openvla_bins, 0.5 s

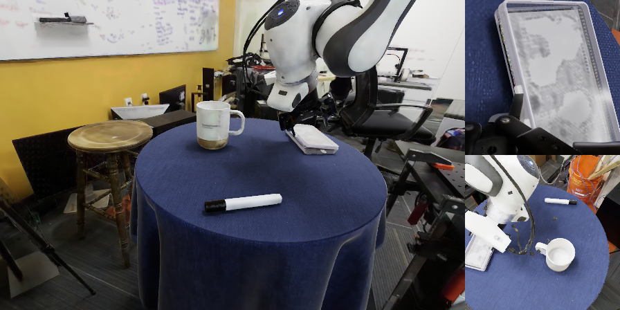R 226 -74 672, 40 54 74, 92 -29 -28, 88. Camera 269, 5 -89 -45

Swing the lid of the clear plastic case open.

128 123 125 126 128 128 255
